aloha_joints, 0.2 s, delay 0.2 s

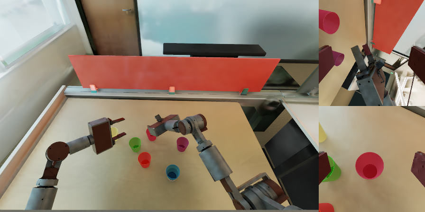R joints 126 -101 -113 -64 13 57 -11, 591 23 211, 58 41 -70, 58 -82 0, 84. L joints -82 -98 97 -115 -45 56 -54, 520 193 279, 64 -71 -30, 42 0 91, 79. Torso joints 200. Base. Camera 61 2 929, 68 0 -73, 0 -100 0
[-1.433, -1.709, 1.691, -1.999, -0.787, 0.982, -0.946, 0.95, 2.206, -1.763, -1.968, -1.120, 0.230, 0.993, -0.194, 1.00, 0.200, 0.000, 0.000, 0.000]

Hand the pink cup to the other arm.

[-1.433, -1.709, 1.691, -1.999, -0.787, 0.982, -0.946, 0.93, 2.206, -1.763, -1.968, -1.120, 0.230, 0.993, -0.194, 1.00, 0.172, 0.000, 0.000, 0.000]
